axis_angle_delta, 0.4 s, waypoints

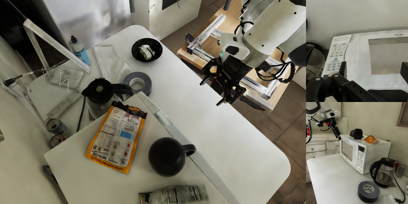R 436 33 337, 40 -16 -90, 33 94 -2, 87. Camera 812 92 922, -35 -29 -89, -64 77 0

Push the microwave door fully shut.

position: -0.2 -0.2 -0.3; rotation: -0.06 0.60 0.80 0.6; gripper: 8.8
